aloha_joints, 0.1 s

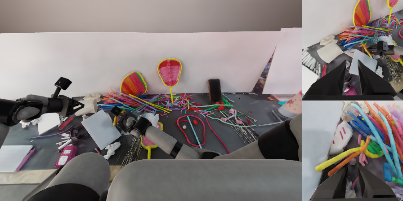R joints 1 -6 -54 -88 -17 40 -8, 458 244 20, 49 62 -61, 85 -51 17, 25. L joints 45 65 74 -133 56 56 -43, 420 394 204, 65 -31 -69, -42 -91 1, 30. Torso joints 590. Base. Camera 66 61 592, 70 0 -71, 0 -100 0
[0.782, 1.138, 1.285, -2.323, 0.979, 0.974, -0.759, 0.33, 0.021, -0.100, -0.942, -1.539, -0.303, 0.704, -0.133, 0.27, 0.590, 0.000, 0.000, 0.000]

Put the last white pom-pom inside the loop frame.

[0.782, 1.138, 1.285, -2.323, 0.979, 0.974, -0.759, 0.33, 0.021, -0.116, -0.936, -1.510, -0.308, 0.692, -0.133, 0.29, 0.590, 0.000, 0.000, 0.001]
